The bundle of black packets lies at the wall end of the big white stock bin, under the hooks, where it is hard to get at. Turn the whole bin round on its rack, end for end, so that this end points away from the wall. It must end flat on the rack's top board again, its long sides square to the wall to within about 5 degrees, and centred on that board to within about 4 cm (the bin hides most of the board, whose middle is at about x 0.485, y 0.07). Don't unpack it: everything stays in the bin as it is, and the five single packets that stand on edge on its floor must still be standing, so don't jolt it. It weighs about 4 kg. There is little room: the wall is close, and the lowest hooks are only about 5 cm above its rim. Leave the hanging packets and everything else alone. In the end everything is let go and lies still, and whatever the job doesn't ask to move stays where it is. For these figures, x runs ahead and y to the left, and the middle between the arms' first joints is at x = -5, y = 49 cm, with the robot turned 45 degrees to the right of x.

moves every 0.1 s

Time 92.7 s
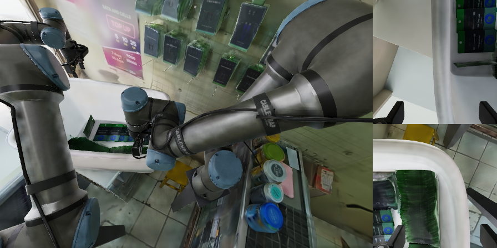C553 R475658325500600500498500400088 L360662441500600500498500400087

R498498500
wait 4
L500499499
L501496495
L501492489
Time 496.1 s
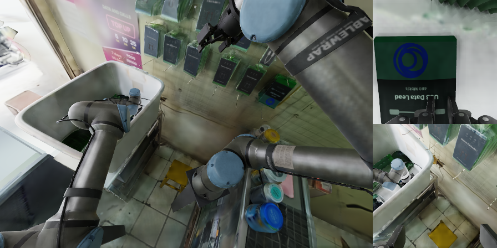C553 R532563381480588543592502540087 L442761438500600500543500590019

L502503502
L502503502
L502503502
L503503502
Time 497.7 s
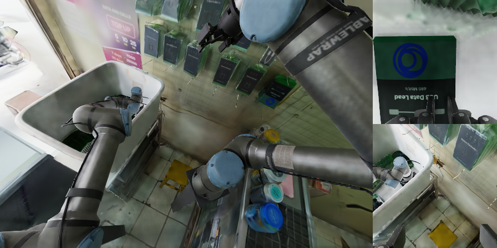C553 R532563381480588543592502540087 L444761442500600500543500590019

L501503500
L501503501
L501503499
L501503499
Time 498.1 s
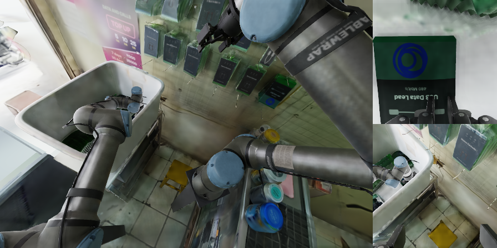C553 R532563381480588543592502540087 L444761443500600500543500590019

L501502498
L501502498
L501502498
L501502498
L501502498
L500502498
L500502498
L500502498
L500502498
L500502498
L500502498
L500502498
L500500498
L500498498
L500496498
L500495500
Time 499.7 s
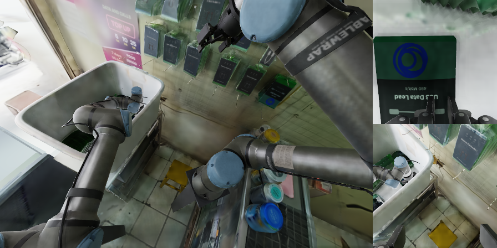C553 R532563381480588543592502540087 L445761442500600500543500590019

L500493501
L500492502
L498491497500500500509
L495491492500500500509
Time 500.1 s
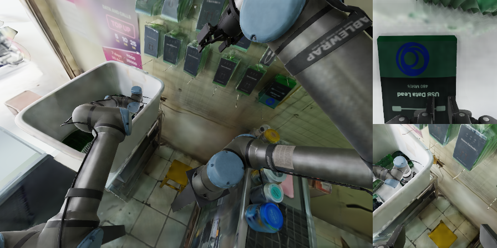C553 R532563381480588543592502540087 L444759441500600499543501590024

L494492489501500500508
L492493490
L492495489
L491495488
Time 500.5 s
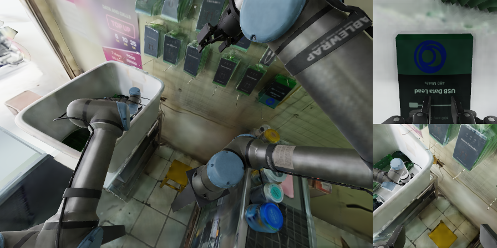C553 R532563381480588543592502540087 L442758436500600500543500590028

L490495488
L491495488
L492495490
L492496490
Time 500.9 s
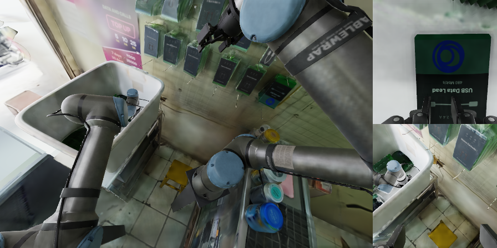C553 R532563381480588543592502540087 L440757431500600500543500590028

L491497490
L491497488
L491497488
L492497489
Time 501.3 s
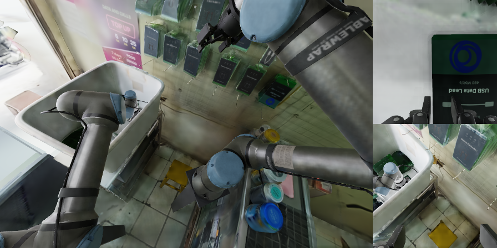C553 R532563381480588543592502540087 L437757426500600500543500590028

L492498490
L494497495
L494498496500499500500
L495499496
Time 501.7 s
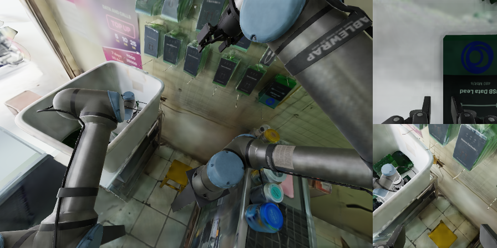C553 R532563381480588543592502540087 L436758423501600499543500590028

L494500494
L494500494
L494499495
L495499496
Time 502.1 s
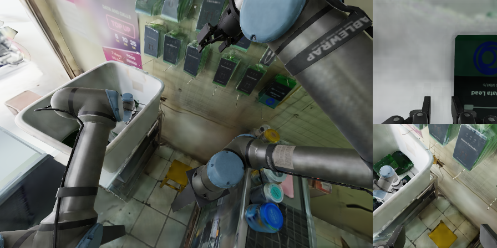C553 R532563381480588543592502540087 L434759420501600499542501591028

L496499497
L496499497
L496499498
L496498499
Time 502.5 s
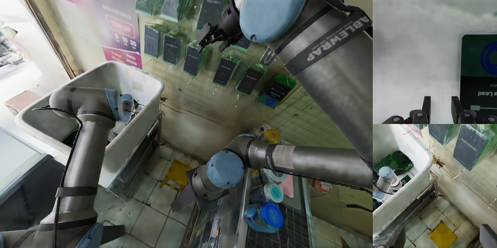C553 R532563381480588543592502540087 L434759418501600499542501591028

L496498499
L497499499
L497500501
L497500501
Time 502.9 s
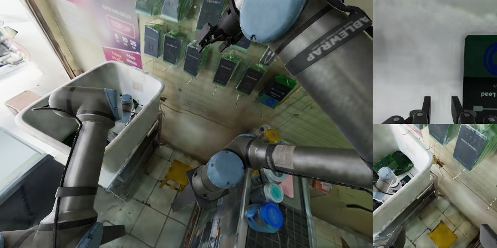C553 R532563381480588543592502540087 L433759418501600499542500591028

L497501500
L498502499
L498502499
L498503499
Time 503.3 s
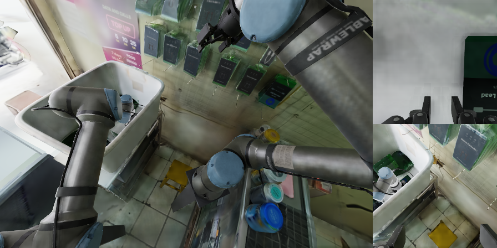C553 R532563381480588543592502540087 L433760418501600500542500591028

L498504499
L498504500
L498503501
L498502501
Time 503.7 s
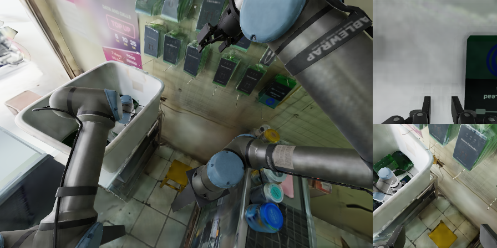C553 R532563381480588543592502540087 L433761417501600499542500591028

L498503501
L498503501
L498503501
L498501500
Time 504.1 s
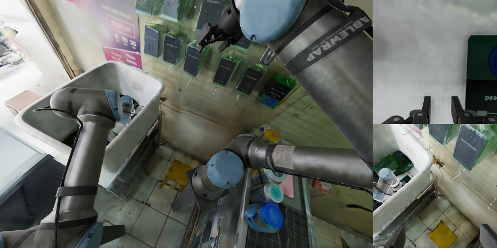C553 R532563381480588543592502540087 L433762417501600499542500591028

hold
hold
hold
L499501501
L500503502
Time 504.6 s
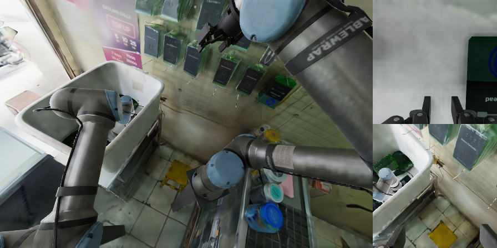C553 R532563381480588543592502540087 L433762418501600500542500591028

L501503503
L502502504
L503501505
L504501507
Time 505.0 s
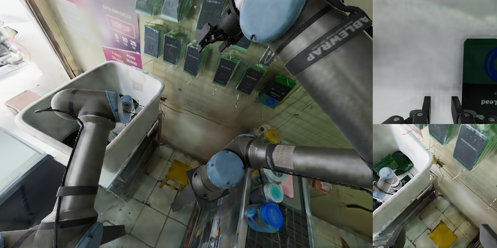C553 R532563381480588543592502540087 L433763419501600500542500591028

L505501508
L505501509
L506501510
L506501510
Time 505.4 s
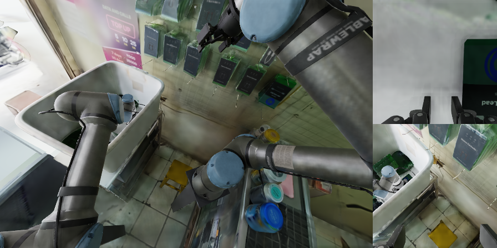C553 R532563381480588543592502540087 L434763423500600500542500591028

L507501511
L507501511
L507500511
L506500511
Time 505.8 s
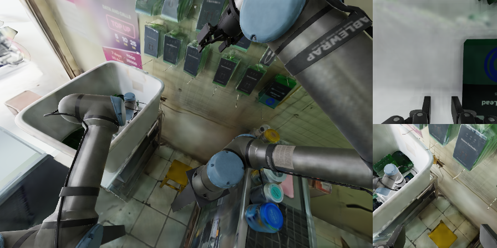C553 R532563381480588543592502540087 L436763427500600500542500591028

L506501511
L506501511
L505501506
L505501506
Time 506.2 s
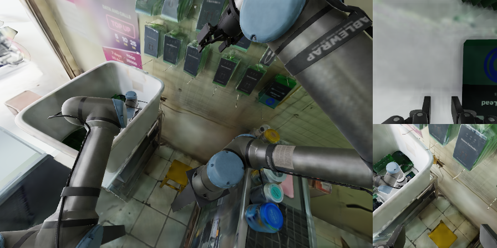C553 R532563381480588543592502540087 L438763431500600500542500591028

L505501506
L505501508
L504500506
L504501506
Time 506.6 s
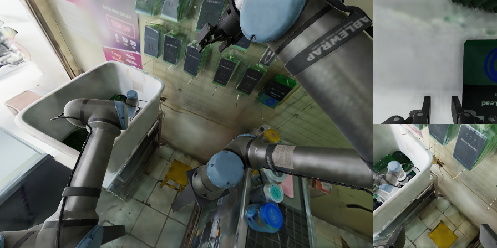C553 R532563381480588543592502540087 L439763433500600500542500591028

L505501505
L504501505
L504500504
L504500504
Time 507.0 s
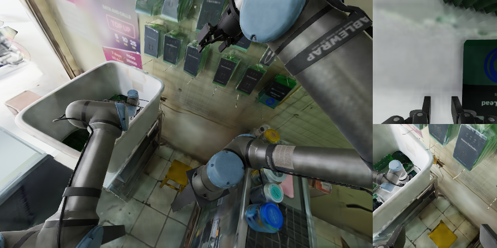C553 R532563381480588543592502540087 L439763435500600500542500591028

L504501503
L503501503
L503501503
L503501503
